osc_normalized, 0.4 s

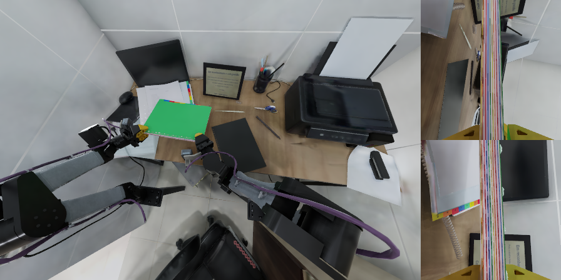R 282 48 142, 80 58 -15, 20 -2 98, 9. L 296 295 144, 64 -75 -15, 21 -2 98, 9. Camera 102 -59 628, 33 9 -94, 11 -99 -6

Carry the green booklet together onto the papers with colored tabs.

[0.216, 0.104, -0.039, 0.010, -0.016, 0.096, 1.00, 0.122, 0.099, -0.024, 0.016, -0.025, 0.103, 1.00]
